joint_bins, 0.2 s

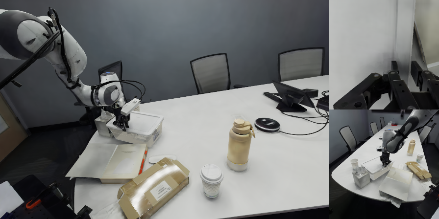R joints 5 47 8 -102 -11 153 -78, 645 154 128, 7 4 -100, -99 -10 -7, 25. Camera 118 -520 653, 72 51 -47, 52 -85 -12

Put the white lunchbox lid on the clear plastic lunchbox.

130 130 127 133 127 121 129 1
